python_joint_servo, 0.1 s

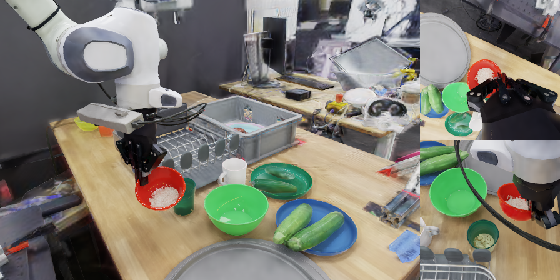R joints 1 0 -1 -149 -3 141 -22, 400 -2 161, -14 -4 -99, -38 92 2, 6. Camera 238 -529 493, 51 75 -42, 81 -58 -5
arm.servo_j([0.020, 0.000, -0.018, -2.602, -0.045, 2.465, -0.383])
arm.gripper.move(0.006)

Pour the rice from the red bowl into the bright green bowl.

arm.servo_j([-0.034, 0.096, -0.053, -2.456, 0.167, 2.444, -0.634])
arm.gripper.move(0.000)
